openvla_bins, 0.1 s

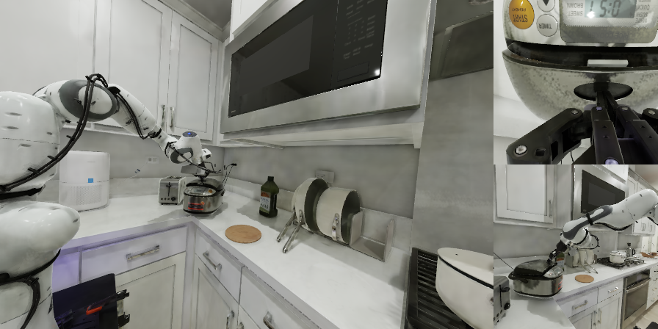R -292 95 1017, -1 73 68, -99 -8 7, 0. Camera 381, 7 -100 -3

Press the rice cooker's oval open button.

128 120 125 128 128 128 0
